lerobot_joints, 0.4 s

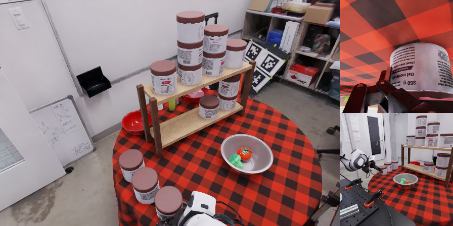R joints 82 74 -34 -113 57 194 28, 548 294 38, 67 -15 -73, 23 97 0, 86. Camera 294 493 720, 59 -50 -63, -68 -73 -5
{"j1.pos": 81.7, "j2.pos": 73.5, "j3.pos": -33.8, "j4.pos": -113.2, "j5.pos": 56.6, "j6.pos": 193.6, "j7.pos": 28.1, "grip.pos": 98}

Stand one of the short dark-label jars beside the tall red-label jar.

{"j1.pos": 81.9, "j2.pos": 73.4, "j3.pos": -34.0, "j4.pos": -113.5, "j5.pos": 56.6, "j6.pos": 193.1, "j7.pos": 27.9, "grip.pos": 100}
